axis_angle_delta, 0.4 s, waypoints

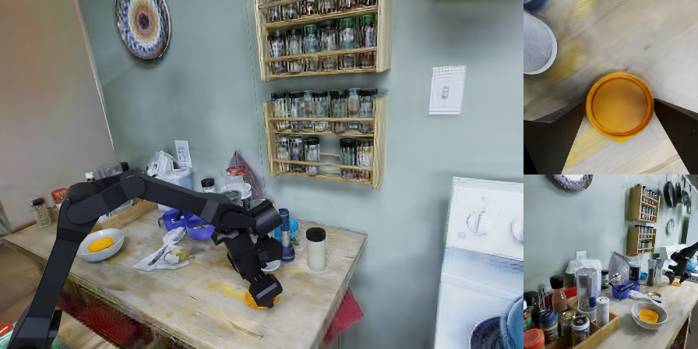R 387 -247 14, 21 -13 -97, -54 -84 0, 76. Camera -83 -604 533, 77 53 -35, 53 -84 -10

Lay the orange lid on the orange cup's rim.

position: -1.1 0.6 3.0; rotation: -0.20 -0.96 -0.19 0.2; gripper: 6.9
